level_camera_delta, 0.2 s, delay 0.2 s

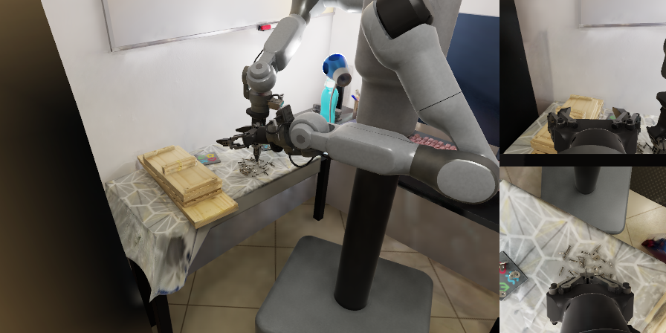R 27 646 1141, -3 100 1, -37 0 -93, 1. L -64 471 977, -76 29 58, 60 -3 80, 89. Camera 682, 0 51 86, 100 0 0

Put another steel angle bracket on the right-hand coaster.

R488480503500502501499
